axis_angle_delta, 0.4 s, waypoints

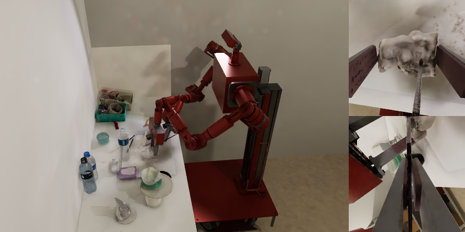R 402 143 131, 42 83 -35, -50 -11 -86, 4. L 468 172 83, 13 3 -99, 20 -98 0, 68. Camera 500 1558 1260, -9 -82 -56, -99 11 0

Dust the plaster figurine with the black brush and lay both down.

right position: 0.6 0.6 -0.2; rotation: -0.51 0.86 0.05 0.8; gripper: 0.0
left position: 0.0 0.0 0.0; gripper: 2.7
